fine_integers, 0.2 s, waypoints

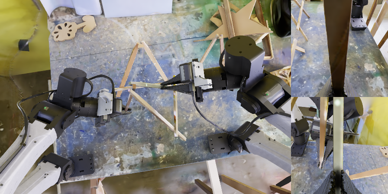R 178 -55 293, 8 96 -29, 99 -5 11, 9. L 147 58 170, -17 -88 -45, -99 15 8, 9. Camera 52 16 820, 20 -3 -98, -15 -99 0
17765,-5469,29271,-14228,-14725,-11808,857,14738,5840,17003,14248,-15846,7928,879

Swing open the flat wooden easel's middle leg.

17183,-5792,28104,-14348,-14764,-11304,0,13892,6526,16412,14413,-15788,7374,0
